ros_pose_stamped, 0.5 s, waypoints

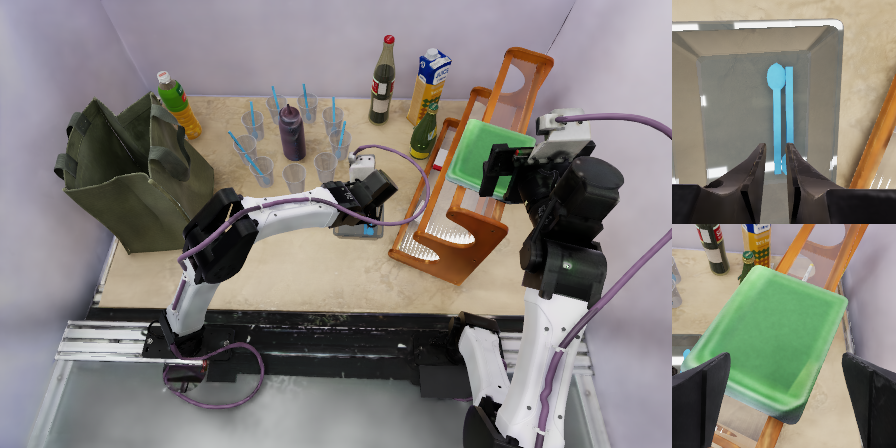R 254 -335 369, 97 -3 -24, 0 -100 9, 90. L 328 -94 59, 64 -15 -75, -4 -99 16, 16. Camera -144 -34 890, 46 1 -89, 2 -100 0
right_pose: {position: {x: 0.2543, y: -0.3355, z: 0.3687}, orientation: {x: 0.786, y: 0.027, z: 0.616, w: 0.037}}
right_gripper: {position: 0.0904}
left_pose: {position: {x: 0.3278, y: -0.0944, z: 0.0594}, orientation: {x: 0.936, y: 0.008, z: 0.341, w: 0.081}}
left_gripper: {position: 0.0157}

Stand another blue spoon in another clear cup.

right_pose: {position: {x: 0.2543, y: -0.3356, z: 0.3687}, orientation: {x: 0.786, y: 0.027, z: 0.616, w: 0.037}}
left_pose: {position: {x: 0.3323, y: -0.1019, z: 0.0469}, orientation: {x: 0.937, y: 0.006, z: 0.340, w: 0.075}}
left_gripper: {position: 0.0147}
